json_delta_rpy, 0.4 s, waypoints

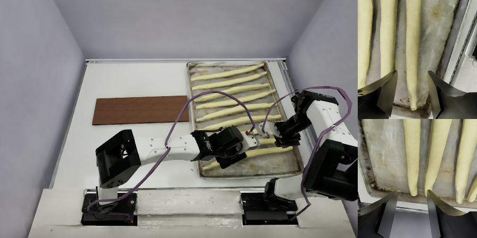R 214 -369 111, -7 23 -97, 98 18 -3, 46. L 159 -156 98, 20 -64 -74, -95 -32 2, 46. Camera -109 45 859, 50 -1 -87, -1 -100 1

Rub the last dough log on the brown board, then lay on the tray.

{"right": {"position": {"x": -7.2, "y": 2.3, "z": 24.3}, "rotation": {"roll": 0.8, "pitch": 0.2, "yaw": -0.3}, "grip": 0.55}, "left": {"position": {"x": -0.8, "y": 2.2, "z": 37.7}, "rotation": {"roll": -1.1, "pitch": 0.5, "yaw": -0.2}}}
